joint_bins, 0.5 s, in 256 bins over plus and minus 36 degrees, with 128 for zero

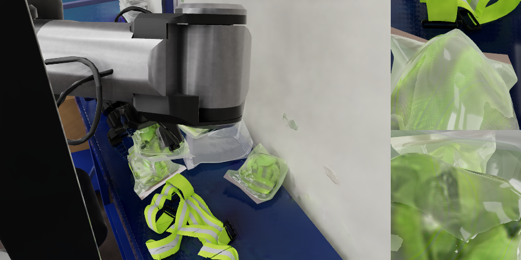R joints -93 -70 98 -137 100 -47 -95, 222 -64 177, -3 33 -94, -99 -10 -1, 64. L joints 4 30 -30 -102 -96 -48 -6, 220 -8 35, 15 -87 -47, -99 -17 0, 62. Camera 37 -740 789, 31 68 -66, 91 -41 0

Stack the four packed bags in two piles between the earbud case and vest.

139 147 132 137 152 131 144 60 128 128 128 128 128 128 128 56
